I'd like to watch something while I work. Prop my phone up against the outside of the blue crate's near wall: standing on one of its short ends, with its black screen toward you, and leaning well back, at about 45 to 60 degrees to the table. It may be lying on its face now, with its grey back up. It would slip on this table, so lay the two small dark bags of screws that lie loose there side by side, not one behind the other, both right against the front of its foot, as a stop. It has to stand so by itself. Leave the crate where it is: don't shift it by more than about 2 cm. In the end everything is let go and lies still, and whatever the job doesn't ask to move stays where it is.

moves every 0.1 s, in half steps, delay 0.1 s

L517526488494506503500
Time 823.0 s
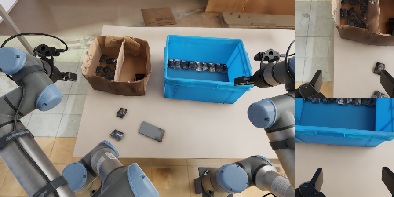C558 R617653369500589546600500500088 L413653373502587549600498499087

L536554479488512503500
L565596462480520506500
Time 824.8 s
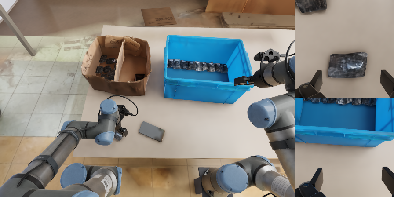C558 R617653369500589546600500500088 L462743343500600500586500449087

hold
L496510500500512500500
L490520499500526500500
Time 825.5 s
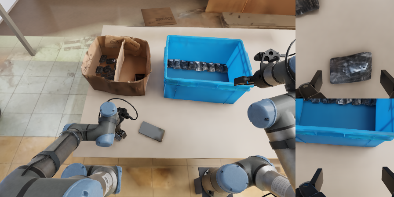C558 R617653369500589546600500500088 L460749343500600500579500439087

L500514500
L500508498
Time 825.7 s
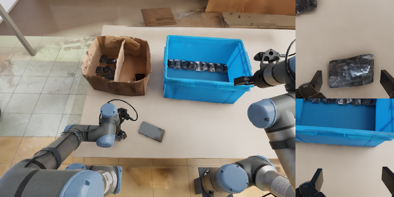C558 R617653369500589546600500500088 L460751343500600500579500439087

hold
hold
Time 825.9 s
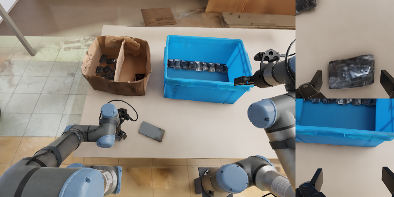C558 R617653369500589546600500500088 L460752343500600500579500439087

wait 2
L502508500500504498500
L502516500500510500500
L502516500500510500500
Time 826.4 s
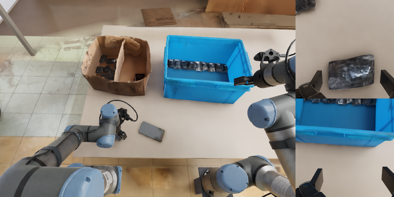C558 R617653369500589546600500500088 L461753343500600500578500438087

L500512498
L500504498500500500460
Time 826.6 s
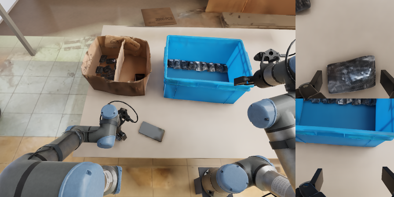C558 R617653369500589546600500500088 L461754343500600500576500436087

L500502498500500500460
L500498500500500500460
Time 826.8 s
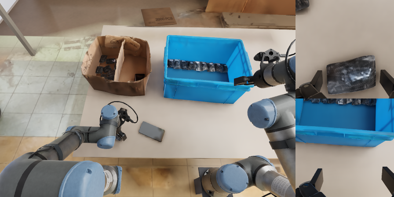C558 R617653369500589546600500500088 L461755343500600500576500435079

L500496500500500500473
L502498500498500500481
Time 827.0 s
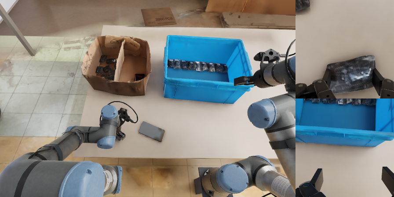C558 R617653369500589546600500500088 L461754343500600500576500435063

L500498500500500500481
L500498502500500500482
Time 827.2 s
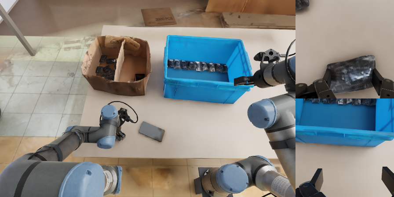C558 R617653369500589546600500500088 L461754343500600500576500435062

hold
hold
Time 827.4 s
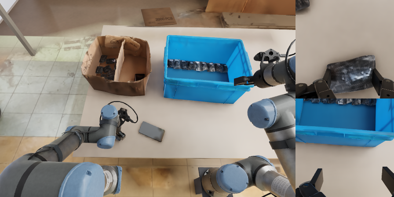C558 R617653369500589546600500500088 L461754343500600500576500435062

hold
hold
